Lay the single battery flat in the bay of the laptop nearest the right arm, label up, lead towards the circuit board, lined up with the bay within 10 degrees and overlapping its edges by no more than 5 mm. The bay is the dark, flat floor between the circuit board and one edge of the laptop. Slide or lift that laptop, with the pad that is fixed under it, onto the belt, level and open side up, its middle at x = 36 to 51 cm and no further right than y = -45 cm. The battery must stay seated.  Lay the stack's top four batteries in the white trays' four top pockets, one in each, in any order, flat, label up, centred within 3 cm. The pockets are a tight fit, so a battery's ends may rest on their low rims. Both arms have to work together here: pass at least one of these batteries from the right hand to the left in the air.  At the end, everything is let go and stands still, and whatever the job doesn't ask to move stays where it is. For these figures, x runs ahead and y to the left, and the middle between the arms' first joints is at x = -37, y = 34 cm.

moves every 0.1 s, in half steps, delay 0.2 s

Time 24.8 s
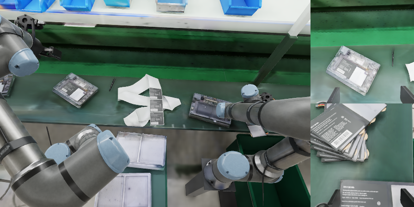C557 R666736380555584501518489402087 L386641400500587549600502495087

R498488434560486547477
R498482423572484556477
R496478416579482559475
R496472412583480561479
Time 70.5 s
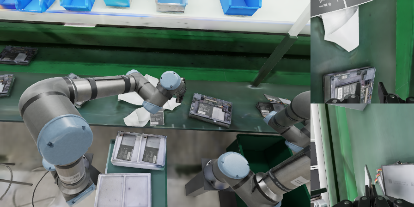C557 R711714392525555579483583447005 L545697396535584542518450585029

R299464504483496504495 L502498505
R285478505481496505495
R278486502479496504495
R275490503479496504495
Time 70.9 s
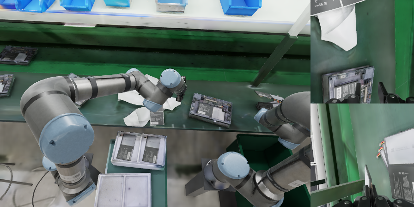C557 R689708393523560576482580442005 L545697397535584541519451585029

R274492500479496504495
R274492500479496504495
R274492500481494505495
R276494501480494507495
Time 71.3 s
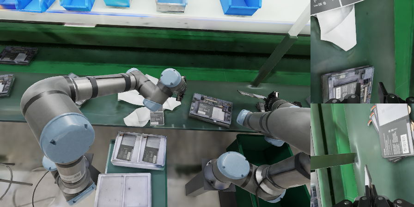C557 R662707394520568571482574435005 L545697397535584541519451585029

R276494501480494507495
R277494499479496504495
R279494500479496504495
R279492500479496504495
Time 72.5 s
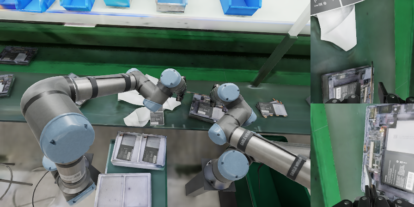C557 R582705396511585551481552417005 L545697397535584541519451585029

R454496500
R476498501
R487498499
R494500500
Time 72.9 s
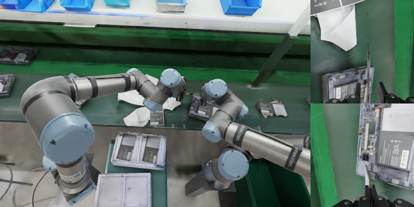C557 R573704396511587549482550415005 L545697397535584541519451585029

hold
hold
hold
hold
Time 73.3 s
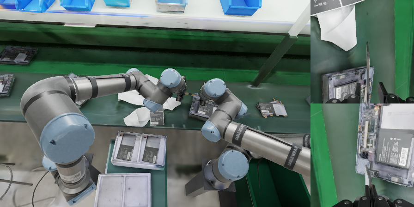C557 R572704396510587548482549415005 L545697397535584541519451585029

hold
L504512506
L511524511
L516538520
L522552525
L521550526
L520548526
L515536521500500500493
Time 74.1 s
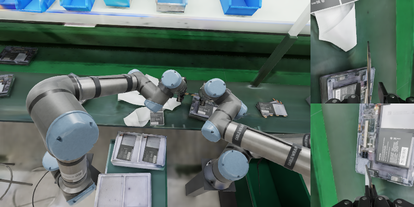C557 R572704396510587548482549415005 L547701399535584541519451585029

L511526515500500500493
L506516511500500500471
L504510506500500500471
R500500500500500500514 L502506505500500500475
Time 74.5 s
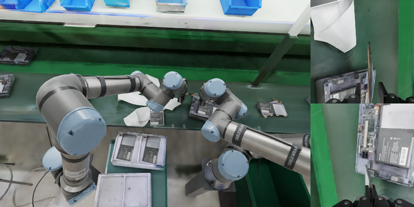C557 R572704396510587548482549415005 L549705401535584541519451585025

R500498500 L503504503500500500478
R500498500500500500519 L501504503500500500487
R500498500500500500519 L501504503500500500494
R508488491500500500520 L487502505501500498495
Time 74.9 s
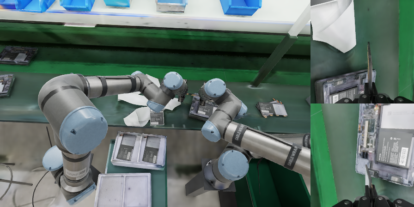C557 R572704396510587548482550415011 L549706402535584541519451585005

R518478484500500500513 L473500508501500498495
R541472476502500501510 L463496480500490500495
R563470470502500501508 L456492451500482500495
R610482466507498499500 L443484400500464500495
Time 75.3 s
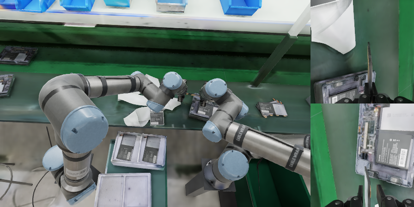C557 R574703395510587548482549415029 L548707402535584541519450585005

R650498464512498498500 L432480354500448500495
R684516465517496496500 L420476321500438500495
R708530466521494496500 L410474301502430501495
R719538469523494497500 L405476293502426501495
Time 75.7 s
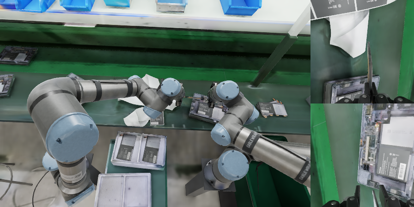C557 R588700391510585551483552417032 L541705390528584546505451587005

R726542468526494496500 L402478289504424502495
R731544467526494496495 L402490289504422500495
R734544466526494494495 L400500290506420500495
R735544467526494494493 L398516294508418501495
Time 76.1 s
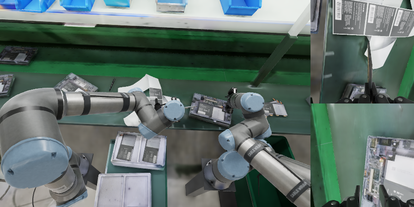C557 R614705388510580559485560421032 L530703365512584552478451584005

R736544465528494495490 L397530296510416502495
R738544466529494493495 L398548300511414505495
R738544466529494493500 L399560303514414504495
R740546467529494493500 L397572307515412506495
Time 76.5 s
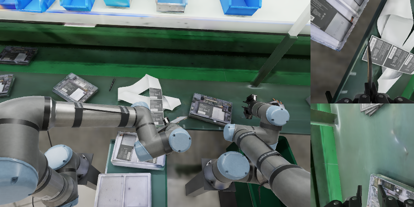C557 R642711385509573567488568428025 L518706340492583555451449570005

R738546466528492495500 L395582306517410507495
R733550468526494494500 L395586308517410507495
R727554472524494495500 L395588306517410507495
R710560480519496495500 L396592309516410509495
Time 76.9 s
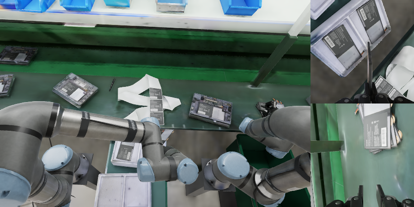C557 R667715382509566575491575435023 L508714319472581552432445549005

R695566491514496497500 L397594311516412509495
R668568499510498498500 L405608323514420508495
R645568507506498500500 L411620334512428507495
R612558508 L425644360510446507495
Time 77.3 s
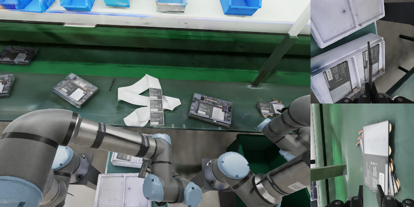C557 R695723380508559580494581442023 L495727293450576541421441514005

R583546509 L436664380509460504495
R552530507 L447672404506474502495
R531520504 L458674426504486502495
R514510502 L467644445502492501495
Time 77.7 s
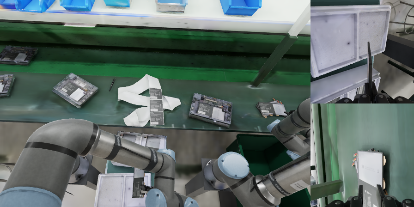C557 R708729381508558581494582443023 L487742278441574532421439495005

R508506501 L475614461
R504504502 L482574477
L487544486
L491522492
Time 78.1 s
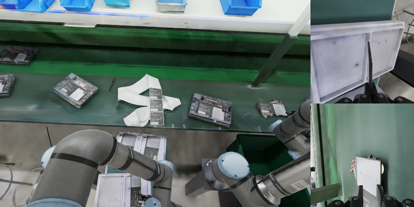C557 R710730381508558581494582443023 L484762270439574530421439490005

L493510497
L494504498
L494502500
L496500500
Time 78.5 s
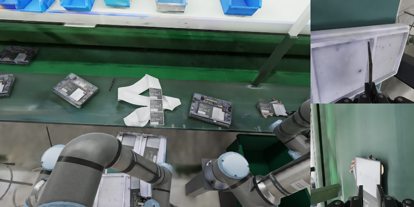C557 R710730381508558581494582443023 L483764270439574530421439490005

hold
hold
hold
hold
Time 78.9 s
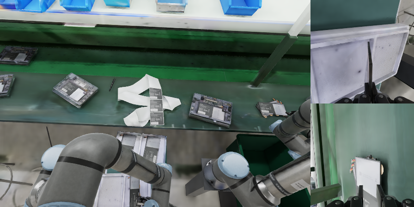C557 R710731381508558581494582443023 L482765270439573530422439490005

hold
R507510503503500499500 L500506500
R517520505505500498500 L499514502
R532538511510500498500 L499524502
R546554515514500497500 L497534503
R540552523512500498500 L497536503
R531546528509500499500 L498536504
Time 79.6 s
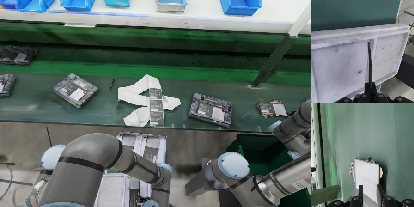C557 R713733382508555583495583445023 L482766270439573530422439490005

R520534530 L499530502
R513522531 L499522502
R506514526 L499514502
R503508519 L500510500
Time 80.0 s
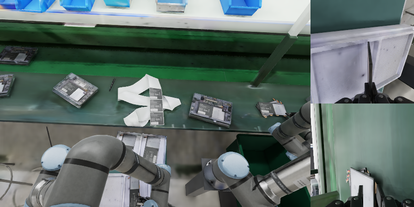C557 R716738385508552585495585448023 L482770270439573530422439490005

R502504512500500500476 L508512501500500500514
R501502507500500500476 L516516503
R501486507500500500476 L527528503500500500507
R502472510 L538538503500500500507
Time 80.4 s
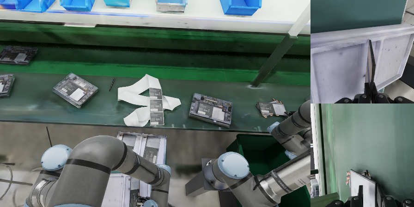C557 R717739388508552585495585448023 L482771270439573530422439490006

R501452518500500500487 L540546504500500500506
R502434525500500500492 L542552505
R505422535500500500492 L535552504
R504418541500500500493 L531552504500500500506
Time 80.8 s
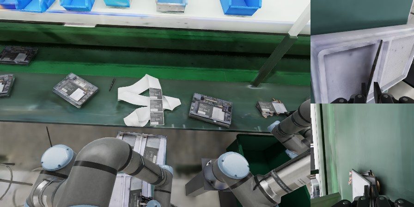C557 R717736389508552585495585448007 L486776270439573530422438490012

R505400535 L527534503
R502386525 L525518502
R472384514 L532496501
R442388508 L540480502
